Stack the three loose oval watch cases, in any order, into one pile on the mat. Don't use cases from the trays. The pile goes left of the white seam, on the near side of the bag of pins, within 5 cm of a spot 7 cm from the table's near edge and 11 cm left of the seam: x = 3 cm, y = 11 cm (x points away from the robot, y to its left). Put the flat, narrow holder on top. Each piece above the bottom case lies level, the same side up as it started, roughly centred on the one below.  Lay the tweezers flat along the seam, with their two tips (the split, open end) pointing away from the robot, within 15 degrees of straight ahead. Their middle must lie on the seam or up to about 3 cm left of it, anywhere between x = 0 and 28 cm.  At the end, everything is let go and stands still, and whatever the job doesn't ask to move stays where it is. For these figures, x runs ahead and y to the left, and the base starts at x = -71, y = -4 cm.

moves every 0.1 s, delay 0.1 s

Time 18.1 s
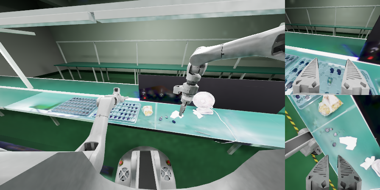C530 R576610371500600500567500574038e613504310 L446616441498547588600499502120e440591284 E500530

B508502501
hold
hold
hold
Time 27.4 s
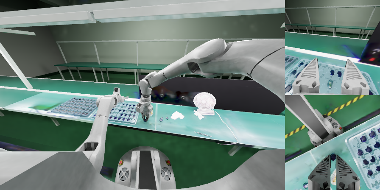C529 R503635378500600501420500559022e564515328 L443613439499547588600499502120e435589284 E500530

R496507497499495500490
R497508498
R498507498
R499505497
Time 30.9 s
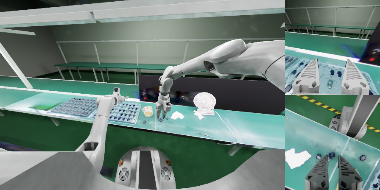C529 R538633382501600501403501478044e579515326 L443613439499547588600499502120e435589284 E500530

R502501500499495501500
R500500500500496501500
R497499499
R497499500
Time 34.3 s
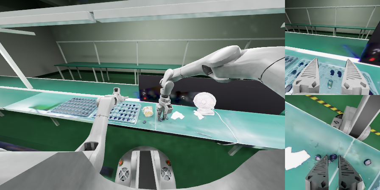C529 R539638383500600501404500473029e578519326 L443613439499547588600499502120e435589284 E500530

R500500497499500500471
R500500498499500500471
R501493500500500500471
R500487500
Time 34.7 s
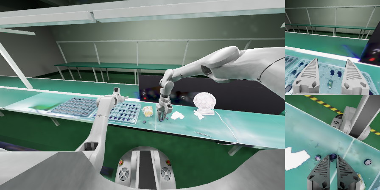C529 R539638382500600500404500473029e577519326 L443613439499547588600499502120e435589284 E500530

R492484500500496500490
R483485500500491499490
R473488498500486499490
R467491497500484500490
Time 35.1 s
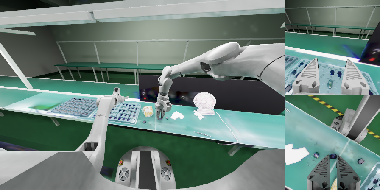C529 R532633381500600500407500462029e574517327 L443613439499547588600499502120e435589284 E500530

R474495497500488500490
R474498496500488499490
R469499495500485499490
R473500494499488500490e476496502
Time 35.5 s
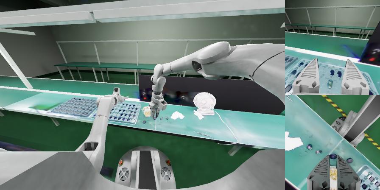C529 R520630380500600501417500445029e565516328 L443613439499547588600499502120e435589284 E500530

R477502495499489500490e477495501
R479499502502488499490
R478499501501489499490
R483500500501492500490
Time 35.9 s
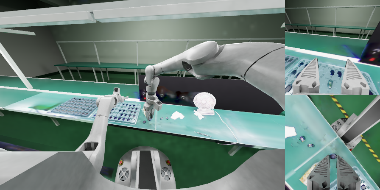C529 R511631379500600500426500432029e556516328 L443613439499547588600499502120e435589284 E500530

R485501497500494500490
R488502499500495500490e486497499
R489502500500495500490e486496498
R492499503501496499490
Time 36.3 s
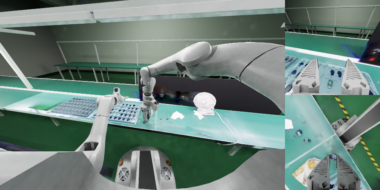C529 R505632377499600499432499426029e551516327 L443613439499547588600499502120e435589284 E500530

R494499504501497499490
R497501503501497499490
R499502501
R498502500500497499490
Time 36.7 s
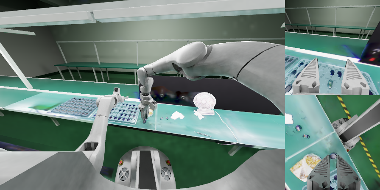C529 R502631377499600500435499424029e548516327 L443613439499547588600499502120e435589284 E500530

R499502501
R502502502
R504502502
R504501502
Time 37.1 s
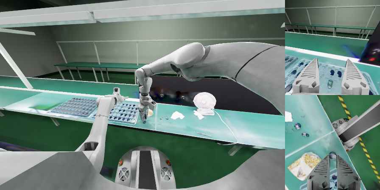C529 R501632377499600499436499423029e547516327 L443613439499547588600499502120e435589284 E500530

R504501502
R504501502
R503501502
R502501502
hold
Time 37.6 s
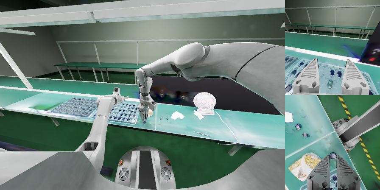C529 R502632377500600500436500423029e547516327 L443613439499547588600499502120e435589284 E500530

hold
hold
R499502500500500500507
R498505501
R498504501
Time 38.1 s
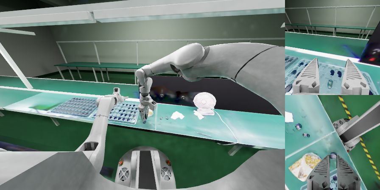C529 R502633378500600500436500423029e546517327 L443613439499547588600499502120e435589284 E500530

R498505500
R499506500
R499506500
R498505500
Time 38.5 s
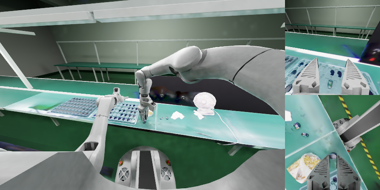C529 R501635377500600500436500423029e546519326 L443613439499547588600499502120e435589284 E500530

R499505500
R499504500
R500502501
hold
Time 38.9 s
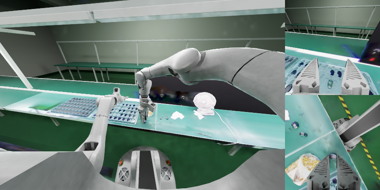C529 R501636377500600500436500423029e545520326 L443613439499547588600499502120e435589284 E500530

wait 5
R500500500500500500514
R500500500500500500509
R500492500
R500485500
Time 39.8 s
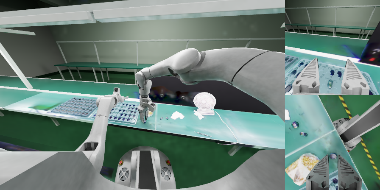C529 R501636377500600500436500423039e547518327 L443613439499547588600499502120e435589284 E500530

R512484497500499501500
R523488491
R531490492500498501500
R532491492500498501500
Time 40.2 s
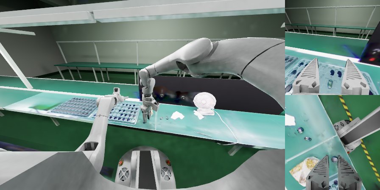C529 R510632374500600499438499421039e555511327 L443613439499547588600499502120e435589284 E500530

R534493493501498500500
R523495497e520481497
R522495497501498500500e520483496
R526495493
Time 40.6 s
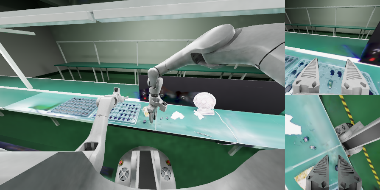C529 R522631371500600500441500419039e568503326 L443613439499547588600499502120e435589284 E500530

R535496491500498501500
R522496496
R520496495500499501500
R528497492500498500500
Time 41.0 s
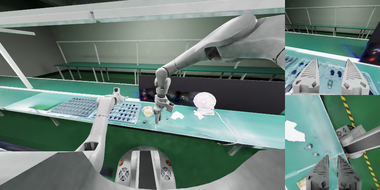C529 R533630368500600500444500417039e578499324 L443613439499547588600499502120e435589284 E500530

R535497490500498500500
R533496491501498501500
R533496491501498501500
R533496490500497501500
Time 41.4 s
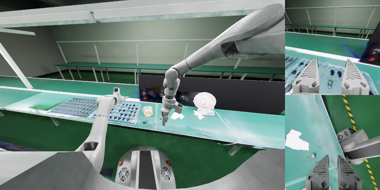C529 R546630364501600500446500416039e588496320 L443613439499547588600499502120e435589284 E500530

R533497490
R532497491500498501500
R532497491500498501500
R532497491501498501500
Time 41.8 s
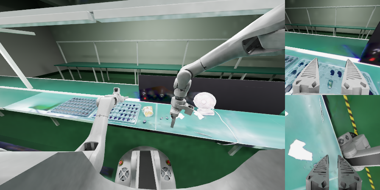C529 R560630360501600499450500413039e598494313 L443613439499547588600499502120e435589284 E500530

R532498491501498501500
R531498491500497501500
R517497496
R517497496e518504485
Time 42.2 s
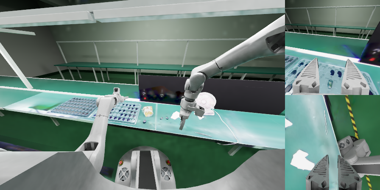C529 R573630357500600499453500412039e607493306 L443613439499547588600499502120e435589284 E500530

R527499492501498501500e524506479
R533500488500498501500
R517499495
R516498497
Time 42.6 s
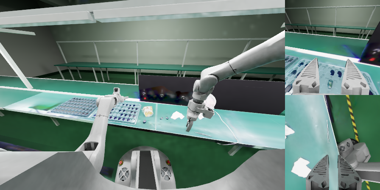C529 R583631353500600499455500410039e615494299 L443613439499547588600499502120e435589284 E500530

R527500493501498500500e521511476
R531500491501497500500e524515471
R530500490500499501500
R530501490500499501500
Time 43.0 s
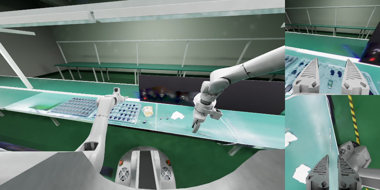C529 R598632348501600499459499409039e622498289 L443613439499547588600499502120e435589284 E500530

R525499496e515512475
R518498499501499501500e513516478
R514500498
R512500500501500501500
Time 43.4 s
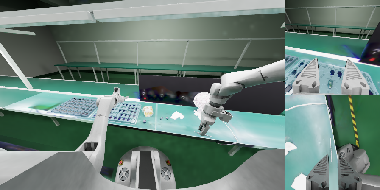C529 R606633347500600499461500408039e626501282 L443613439499547588600499502120e435589284 E500530

R511501499
R508499500501499501500e507516485
R506499501e507519485
R503500500
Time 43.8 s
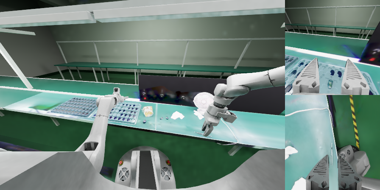C529 R610633346500600500463500407039e628504278 L443613439499547588600499502120e435589284 E500530

R504500499
R506499500
R505499501e503510492
R504499501501499500500e503511492
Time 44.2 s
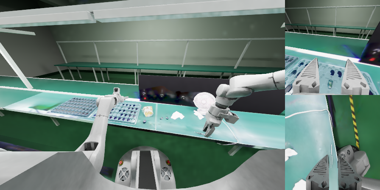C529 R613634345500600500463500407039e629508275 L443613439499547588600499502120e435589284 E500530

R500500502
R499499501
hold
R499499501
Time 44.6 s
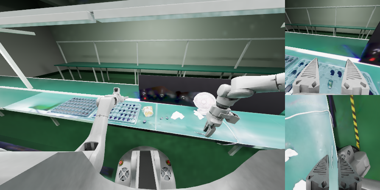C529 R612634345500600500463500407039e629509274 L443613439499547588600499502120e435589284 E500530

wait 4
R499503503500501500495
R499506505500501500495
R500506502499501500495
R500506500499500500495
R499506502500500500495e500507501
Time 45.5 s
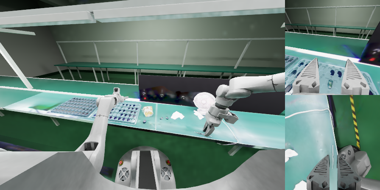C529 R613635346500600500462500408030e629510276 L443613439499547588600499502120e435589284 E500530

R498507502500500501495e500509500
R499508498499501500495
R500507499500500500495
R500507500
